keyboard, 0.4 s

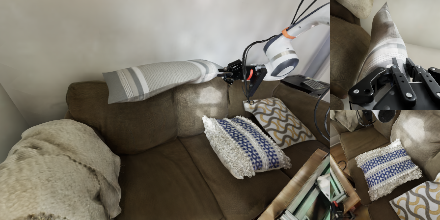R 297 224 679, -100 3 -8, -1 -99 -17, 22. Camera 937, 3 57 82, 100 -6 0

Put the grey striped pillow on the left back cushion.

> a7 r1 w10 x22
